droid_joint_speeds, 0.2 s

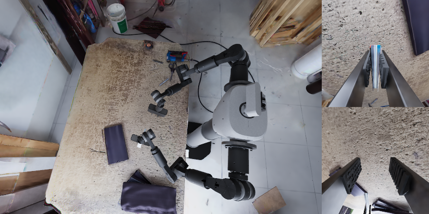R joints -43 98 48 -78 21 108 147, 516 -23 162, 18 5 -98, -97 17 -17, 45. L joints -125 -94 132 -88 -21 108 -128, 590 203 149, 12 -8 -99, 98 -16 13, 12. Camera 419 311 1436, 5 -30 -95, -99 -16 0

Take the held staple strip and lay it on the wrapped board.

[0.00, 0.00, 0.00, 0.00, 0.00, 0.00, 0.00, 0.43, 0.00, 0.30, -0.92, 0.23, 0.10, 0.15, 0.96, 1.00]
